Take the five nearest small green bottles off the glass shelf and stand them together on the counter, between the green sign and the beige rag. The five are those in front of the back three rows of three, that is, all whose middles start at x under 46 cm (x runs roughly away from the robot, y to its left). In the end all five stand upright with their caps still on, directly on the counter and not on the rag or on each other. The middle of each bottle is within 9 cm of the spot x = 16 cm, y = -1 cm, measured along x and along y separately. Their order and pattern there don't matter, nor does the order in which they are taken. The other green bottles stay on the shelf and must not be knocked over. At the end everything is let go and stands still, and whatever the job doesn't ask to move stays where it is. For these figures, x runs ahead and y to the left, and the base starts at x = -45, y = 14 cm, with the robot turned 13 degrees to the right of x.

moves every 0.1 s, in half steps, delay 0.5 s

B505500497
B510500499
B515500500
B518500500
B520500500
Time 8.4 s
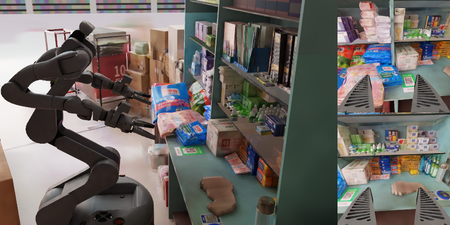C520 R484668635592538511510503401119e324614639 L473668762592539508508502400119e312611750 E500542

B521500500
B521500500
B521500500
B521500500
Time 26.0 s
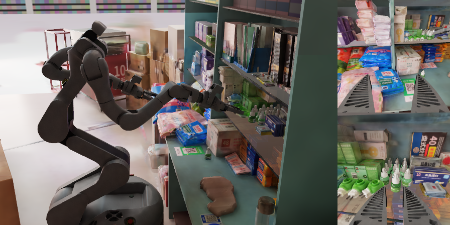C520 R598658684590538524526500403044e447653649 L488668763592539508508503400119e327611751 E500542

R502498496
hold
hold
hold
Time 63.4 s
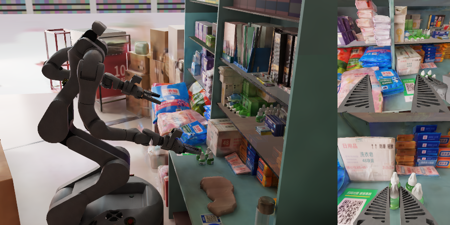C520 R548730707591537520522500402025e403660652 L488668763592539508508503400119e327611751 E500542

hold
hold
hold
R498488500
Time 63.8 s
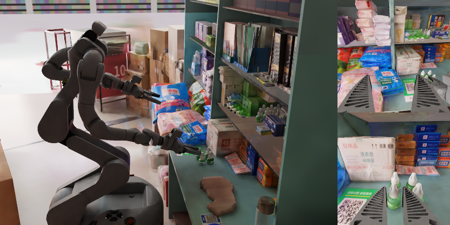C520 R547730707591537520522500402043e403660652 L488668763592539508508503400119e327611751 E500542

R498476500
R494450495
R493428493
R508406481
R523396470
R540392457
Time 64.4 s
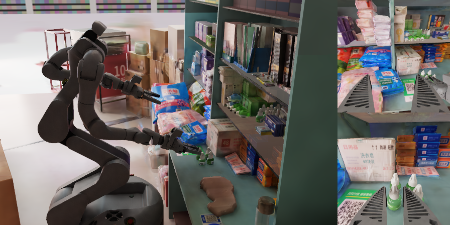C520 R548728707591537520522501402045e402660651 L488668763592539508508503400119e327611751 E500542

R546396456
R550394454500498500500
R554390457
R560390457e558504507
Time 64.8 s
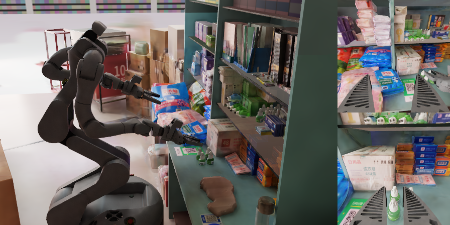C520 R548712706590537521522500402045e398660649 L488668763592539508508503400119e327611751 E500542

R566392460
R569402464500498498500
R571412470
R570428476
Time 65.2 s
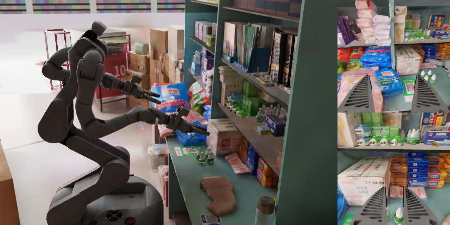C520 R557692697590538521523500403045e403661647 L488668763592539508508503400119e327611751 E500542

R566440482
R566452486
R568456486
R571462488502498498500
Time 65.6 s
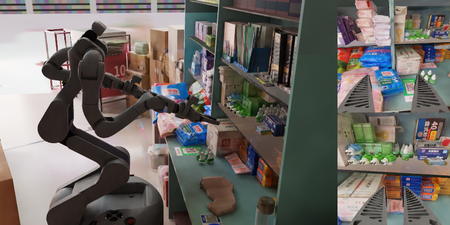C520 R569674690590538522524500403045e416661648 L488668763592539508508503400119e327611751 E500542

R573468488
R575474489
R571476492
R551480494
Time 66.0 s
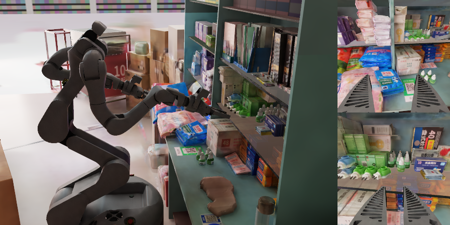C520 R582664686590538522524499403045e431659649 L488668763592539508508503400119e327611751 E500542

R541484496
R538488497
R537490495
R530490497
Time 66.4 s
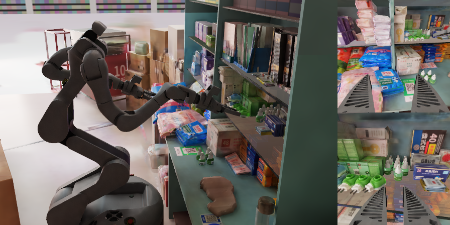C520 R595660685590538523525500403045e444655650 L488668763592539508508503400119e327611751 E500542

R524490496
R520490496
R514492497
R512492497
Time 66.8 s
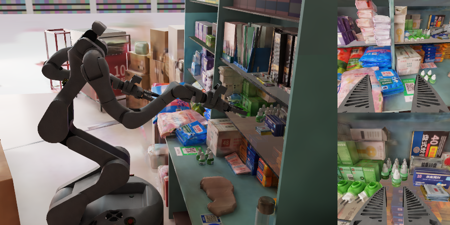C520 R603659685590538523525499403045e450652650 L488668763592539508508503400119e327611751 E500542

R512494497
R514494497
R514494497
R514492497
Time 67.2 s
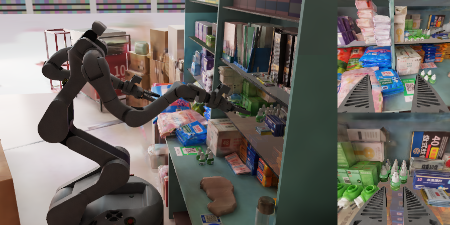C520 R607659685590538523525499403045e453650650 L488668763592539508508503400119e327611751 E500542

R508492497
R504492496
R504492496
R504492496
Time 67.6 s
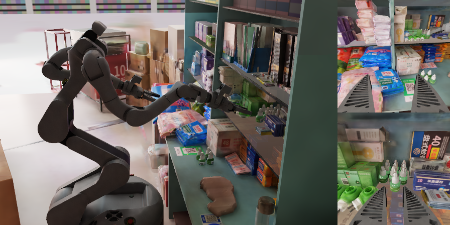C520 R609659685590538523525499403045e455649651 L488668763592539508508503400119e327611751 E500542

R504494496
R502496498
hold
hold
hold
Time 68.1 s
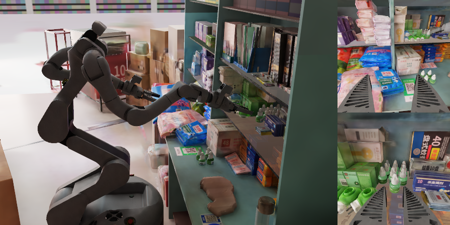C520 R610658684590538523525500403045e456648651 L488668763592539508508503400119e327611751 E500542

hold
R516502503
R530506507
R549510512
R561512517
R555508519
R543506518
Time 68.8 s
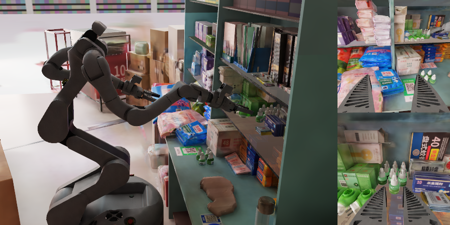C520 R610658684590537523525500403045e456648651 L488668763592539508508503400119e327611751 E500542

R531504515498498500492
R521504512498498500492
R509500507498500500476
R501500506498500500481
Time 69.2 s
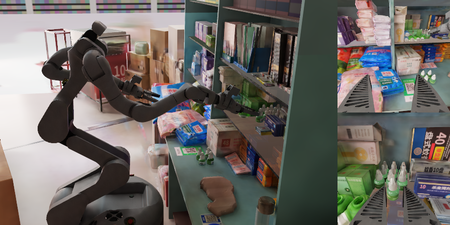C520 R620661685590537523524501403045e462643652 L488668763592539508508503400119e327611751 E500542

R500500504498500500492
R500502502498500500493
R500502502498500500493
R500502502498500500493
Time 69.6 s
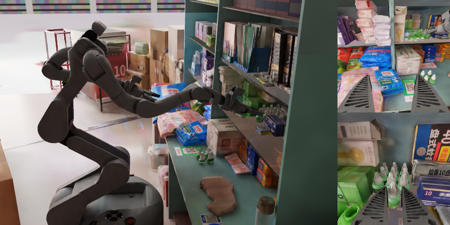C520 R626662687590537523525501403031e467639653 L488668763592539508508503400119e327611751 E500542

R498490502
R498480500
R488458497
R478442494
R473450490
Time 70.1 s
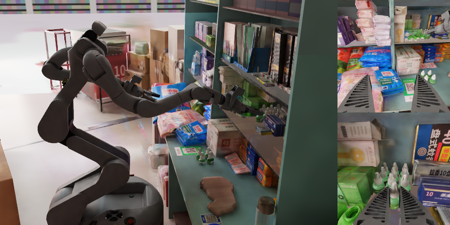C520 R626662688590537524525501403025e467639654 L488668763592539508508503400119e327611751 E500542

R471472487
R481492490
R493504493
R498508496
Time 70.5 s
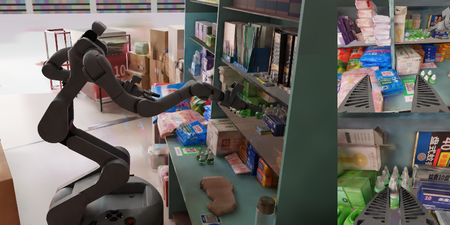C520 R624655688590537523525500403025e467638654 L488668763592539508508503400119e327611751 E500542

R498508496
R498506496
R498506496
R498504496
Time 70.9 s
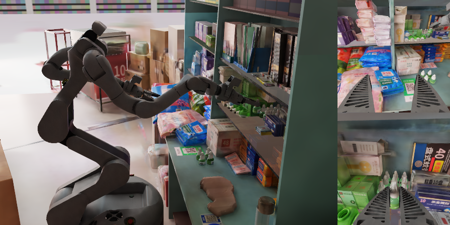C520 R620649687590537523525500403025e466640653 L488668763592539508508503400119e327611751 E500542

R500504498
hold
hold
hold
hold
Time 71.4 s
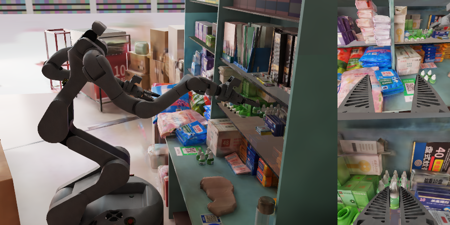C520 R620649687590537523525500403025e466640653 L488668763592539508508503400119e327611751 E500542

R482500498
R464500497
R442504495
R430506494
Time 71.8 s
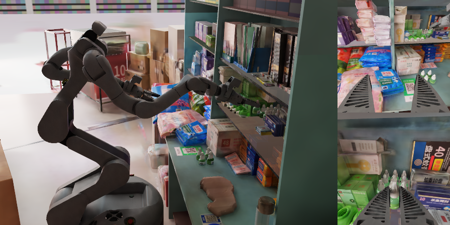C520 R620650687590538523525500403025e465640653 L488668763592539508508503400119e327611751 E500542

R426508495
R424508495
R424510495
R424512497
R424518501
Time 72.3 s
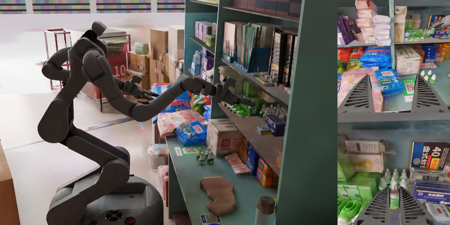C520 R612649686590537523525500403025e460644652 L488668763592539508508503400119e327611751 E500542

R421520505
R423526507
R425530507
R429538506
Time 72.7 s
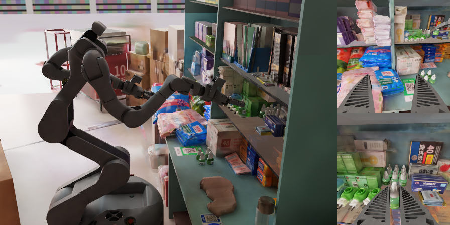C520 R598649684590537523524501403025e450651651 L488668763592539508508503400119e327611751 E500542

R431542506498502502490
R435544508
R437546510500502500504
R441550511
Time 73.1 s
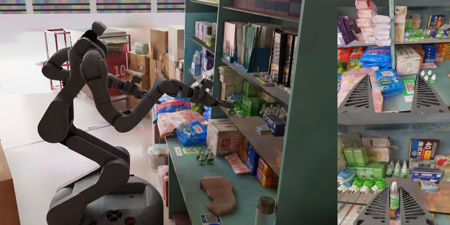C520 R583652684590537523525501403025e438657650 L488668763592539508508503400119e327611751 E500542

R445554513
R449558514500500500490
R451560514
R454564516498500500504
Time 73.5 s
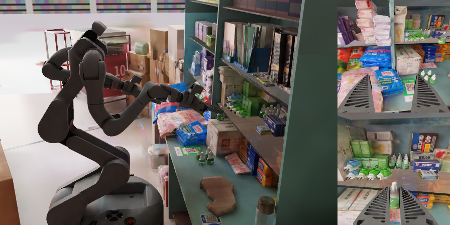C520 R570659685590538522524501403025e423660649 L488668763592539508508503400119e327611751 E500542

R458564516
R460566517
R462566519500500500490
R464568521
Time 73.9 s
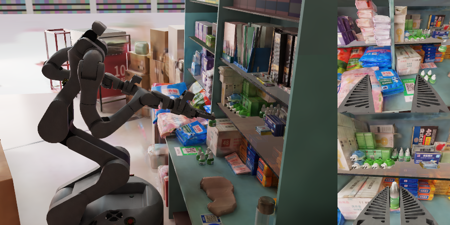C520 R560669688590537522523501403025e409661646 L488668763592539508508503400119e327611751 E500542

R464566519500500500504
R464566519
R464566521
R466566521498500500490
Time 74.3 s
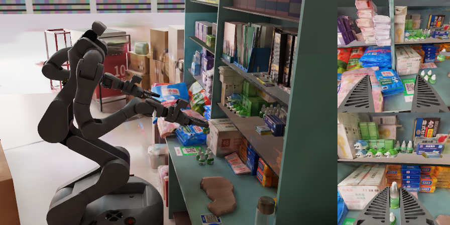C520 R553682690590537521523501403025e398660643 L488668763592539508508503400119e327611751 E500542

R466564521
R470564519500500500504
R474566518
R479568514
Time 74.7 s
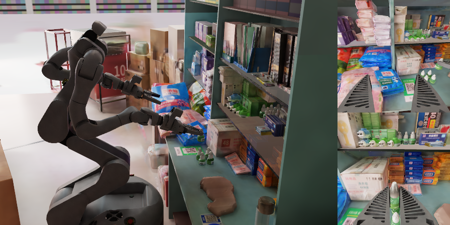C520 R546695693590537521522501403025e391659642 L488668763592539508508503400119e327611751 E500542

R485564513
R493538511498500500490
R499526512
R501526512500498498504
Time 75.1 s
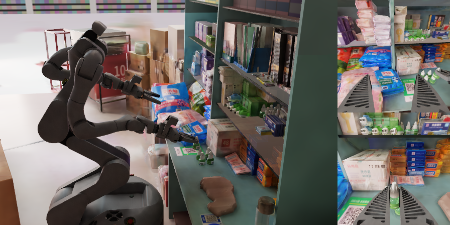C520 R540709696590537520522501402024e388658642 L488668763592539508508503400119e327611751 E500542

R501526510
R501520512
R501514512
R501510512502498498490
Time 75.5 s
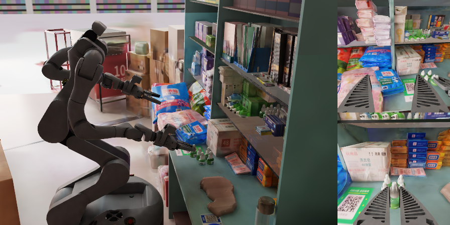C520 R537721697590538519521500402024e388658643 L488668763592539508508503400119e327611751 E500542

R501508512
R501506512502498498504
R501504512
R501504512
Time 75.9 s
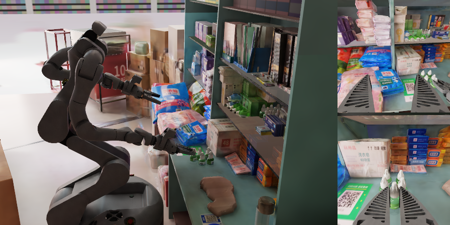C520 R537726697590538519521500402025e390659644 L488668763592539508508503400119e327611751 E500542

R501504514
R501502514500498500490
R501500512
R499500512500498500504
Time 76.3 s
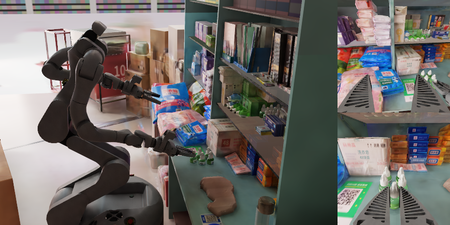C520 R537729696591538519521500402024e391659645 L488668763592539508508503400119e327611751 E500542

R499500512
R497500512
R497500510
R499500506
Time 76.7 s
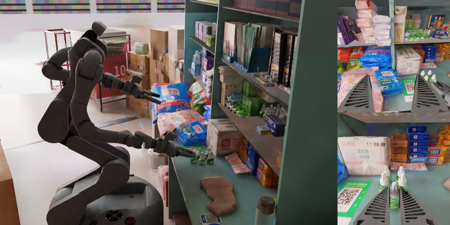C520 R538730697591537519521500402024e392659645 L488668763592539508508503400119e327611751 E500542

R499500506
R500500504
R500500502500498500490
hold
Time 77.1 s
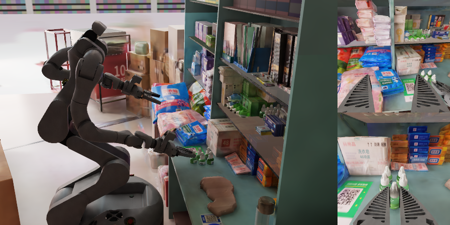C520 R538730697591537520521500402024e392659645 L488668763592539508508503400119e327611751 E500542

R500500500500500500522
R500500500500500500522
R500500500500500500516
hold
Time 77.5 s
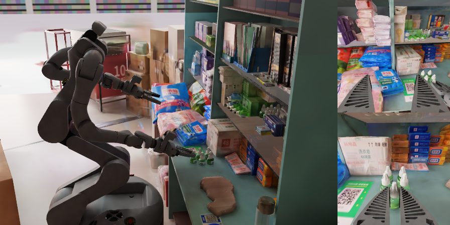C520 R538730698591537520522500402025e393659645 L488668763592539508508503400119e327611751 E500542

hold
hold
hold
R498488498
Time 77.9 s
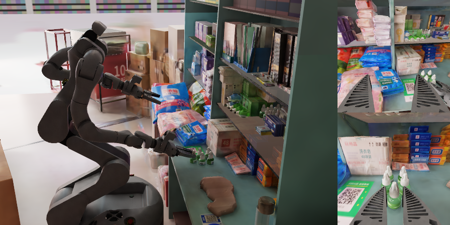C520 R538730698590537520522500402043e392659645 L488668763592539508508503400119e327611751 E500542

R496478498
R488454497
R482436496
R462420493
R443412491
R445436491
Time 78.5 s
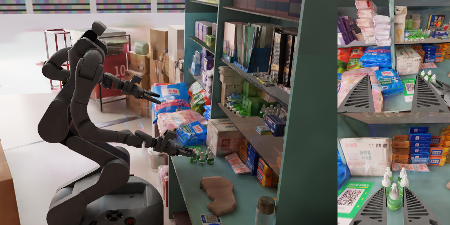C520 R538728698591537521522500402044e391659645 L488668763592539508508503400119e327611751 E500542

R457462490
R476484494
R490496497
R496502498
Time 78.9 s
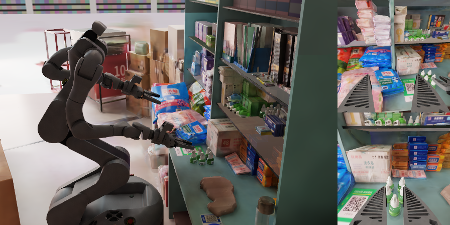C520 R533714698591537521522500402044e384657642 L488668763592539508508503400119e327611751 E500542

R498502498
hold
hold
hold
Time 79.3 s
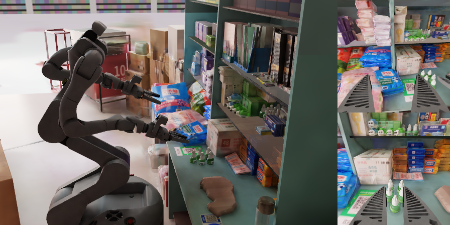C520 R527706697591537521522500402044e376654639 L488668763592539508508503400119e327611751 E500542

hold
hold
hold
hold
